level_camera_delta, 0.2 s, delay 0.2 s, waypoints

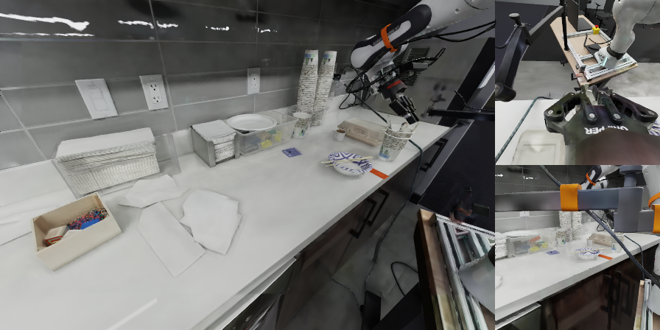R 613 224 662, 39 64 -66, -84 -4 -54, 24. Camera 402, 0 54 84, 100 -1 0

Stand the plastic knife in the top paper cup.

R501471500500500500499
